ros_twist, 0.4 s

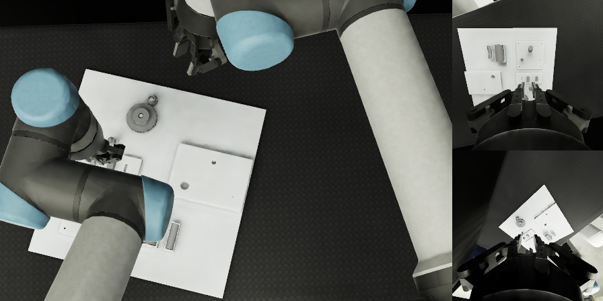R 599 77 282, -16 25 -96, -84 -54 0, 30. L 479 251 152, -3 1 -100, 28 96 0, 18. Camera 246 34 1099, 24 -1 -97, -5 -100 0

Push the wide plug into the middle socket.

finished: true
